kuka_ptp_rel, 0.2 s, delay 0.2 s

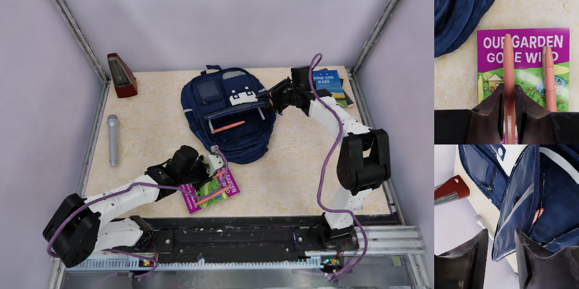R joints 13 103 81 -20 -19 72, 460 -117 177, 59 47 -66, -52 -40 -75, 29. L joints -43 68 31 -6 13 19, 206 76 82, 35 -66 -67, -91 -41 -8, 11. Camera -156 22 978, 48 3 -88, -1 -100 -4

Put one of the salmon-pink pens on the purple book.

R: GRIP(30.3)
L: PTP_REL {A1 0.00, A2 0.74, A3 -0.35, A4 -0.48, A5 -0.06, A6 -0.15}
L: GRIP(0.0)
